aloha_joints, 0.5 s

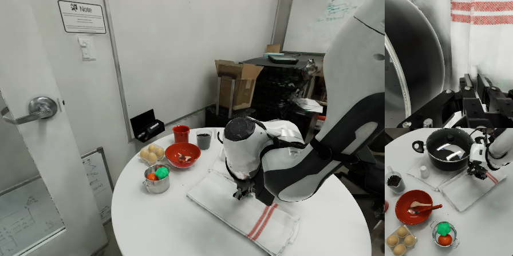R joints 30 54 -22 -109 -15 151 35, 572 10 42, -4 -43 -90, 10 90 -43, 9. Camera 454 509 533, 51 -73 -46, -81 -58 1
[0.525, 0.940, -0.391, -1.895, -0.260, 2.630, 0.608, 0.11]

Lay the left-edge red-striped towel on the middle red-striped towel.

[0.517, 0.940, -0.382, -1.890, -0.259, 2.626, 0.606, 0.00]
